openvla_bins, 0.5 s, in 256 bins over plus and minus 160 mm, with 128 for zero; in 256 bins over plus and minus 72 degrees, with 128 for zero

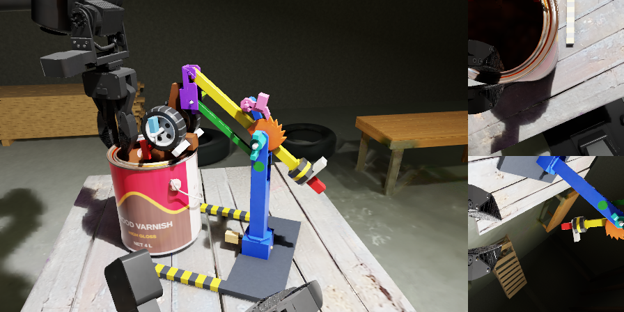R 86 170 434, 69 -19 70, 56 -47 -68, 33. L -229 -11 701, 0 91 41, -95 -12 28, 15. Camera 467, 0 -91 -41

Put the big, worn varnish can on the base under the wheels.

128 128 128 128 128 128 94 136 130 125 127 128 127 0
